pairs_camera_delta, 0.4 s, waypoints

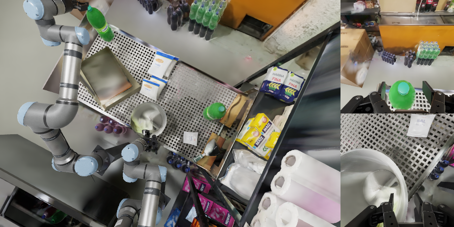R -124 154 1150, 23 -12 96, 16 98 8, 44. L -490 -619 982, 28 -58 76, 92 40 -4, 74. Camera 1333, -1 -8 -100

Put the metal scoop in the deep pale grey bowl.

R: position x=-8 y=+4 z=-39 rotation rx=+0.1 ry=+0.0 rz=+0.0 grip=+12 | L: position x=+0 y=+0 z=+0 grip=+1
